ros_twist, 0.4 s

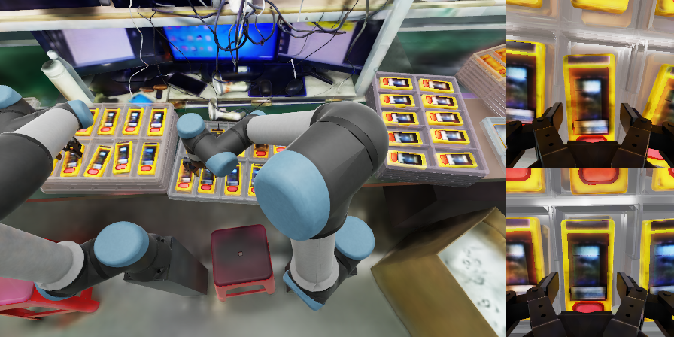R 283 121 55, 0 0 -100, -11 -99 0, 62. L 334 599 124, 1 0 -100, 7 -100 0, 62. Camera -171 -40 925, 48 -1 -88, -3 -100 0

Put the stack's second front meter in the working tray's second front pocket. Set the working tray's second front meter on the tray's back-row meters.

right_twist: {linear: {x: 0.000, y: 0.000, z: -0.009}, angular: {x: 0.00, y: 0.00, z: 0.00}}
right_gripper: {position: 0.062}
left_twist: {linear: {x: 0.000, y: 0.000, z: -0.008}, angular: {x: 0.00, y: 0.00, z: 0.00}}
left_gripper: {position: 0.062}
